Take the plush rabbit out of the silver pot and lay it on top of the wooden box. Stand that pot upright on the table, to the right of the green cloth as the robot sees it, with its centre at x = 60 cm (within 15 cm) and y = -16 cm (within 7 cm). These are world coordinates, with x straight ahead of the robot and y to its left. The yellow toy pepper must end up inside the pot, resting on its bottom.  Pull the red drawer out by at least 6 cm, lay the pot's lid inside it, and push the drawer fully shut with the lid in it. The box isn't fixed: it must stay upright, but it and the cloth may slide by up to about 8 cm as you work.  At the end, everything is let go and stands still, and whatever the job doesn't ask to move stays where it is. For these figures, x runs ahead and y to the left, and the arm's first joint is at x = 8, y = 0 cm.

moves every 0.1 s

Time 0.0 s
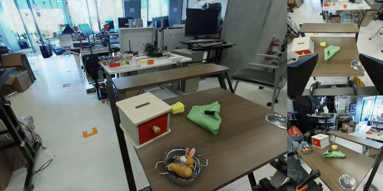C527 R591493332475564572594498535087

R497502501500499499500
R490507504498495496500
R480515508496489492500
R470523511495483487500
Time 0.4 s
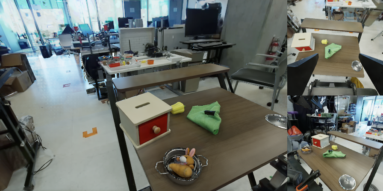C527 R588496334473568568591494541086

R460530511494477484500
R452538510493473482500
R446546507492469481500
R441554502492466481500
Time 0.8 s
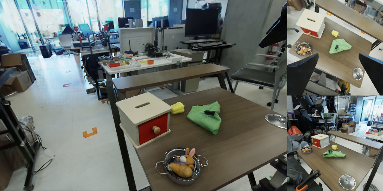C527 R566514338469583547562480576086

R440560496492464481500
R440565489492462481500
R443568483492462482500
R448569476492462484500
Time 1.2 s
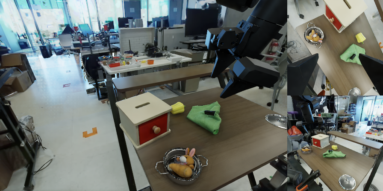C527 R543542332473594520509482598086

R455568472492464486500
R463563470493467489500
R471556471494472491500
R478547474494477493500
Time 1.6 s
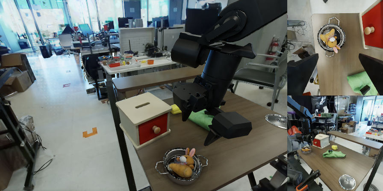C527 R530564321482598501468493595086

R485535479496483494500
R491520487498489497500
R496507495499496499500
hold
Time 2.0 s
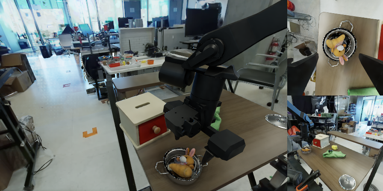C527 R526574315488599494453499588086

hold
hold
hold
hold
R500499501500500500460
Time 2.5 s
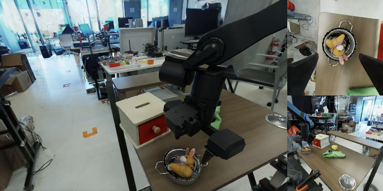C527 R526574316488599494453499588079

R500500500500500500460
R500500500500500500474
R501501500500500500495
R500500500500500500510
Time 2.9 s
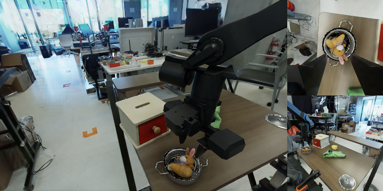C527 R526574316488599494453499588046

hold
hold
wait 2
R500505501500497500500
R499510503500494500500
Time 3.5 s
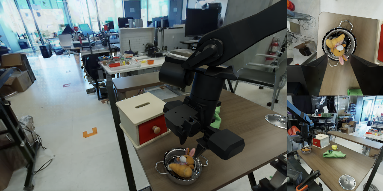C527 R526574316488599494453499588044

R499514503500494499500
R499514502500495499500
R499515501500496500500
R499512501
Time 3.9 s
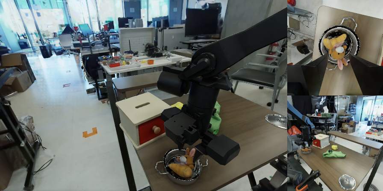C527 R526580316489599493446500584044

R499512501
R498513499
R498515499
R499510499
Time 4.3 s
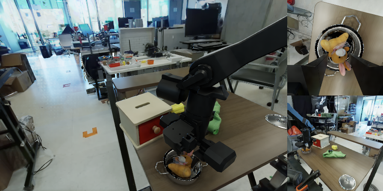C527 R525586316489599493445500584044

R500507500
R499507500
R500507500
R500503500
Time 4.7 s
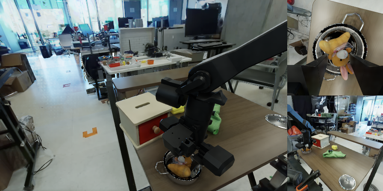C527 R525588316489599493445500584044

R500500500500500499467
R500500500500500500467
R500500501500500500481
R501500500500500500484
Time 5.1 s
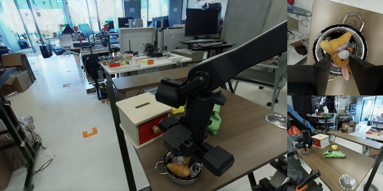C527 R525588316489599493445500584028

R500500500500500500484
R500500500500500500484
R500489500
R501478499
R498462503500503501490
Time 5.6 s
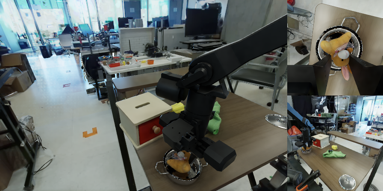C527 R525582316489599493445500584028

R496453505500506502490
R492460510500512505490
R489471514500516507490
R488480516500518507490
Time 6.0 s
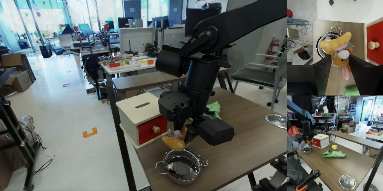C527 R521568321482598495461497592028

R488480516500519507490
R489480515500519507490
R488480515500518507490
R488480515500518506490
